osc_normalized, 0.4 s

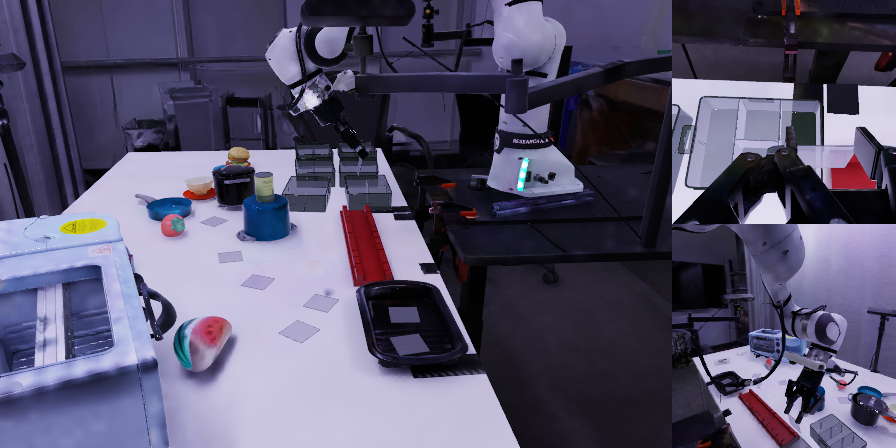R 371 -75 158, -62 -2 -79, -5 100 1, 48. Camera 500 1313 534, -4 -92 -38, -100 5 0

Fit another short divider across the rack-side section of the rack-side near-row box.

[-0.063, -0.040, -0.210, -0.005, 0.151, -0.011, 0.20]
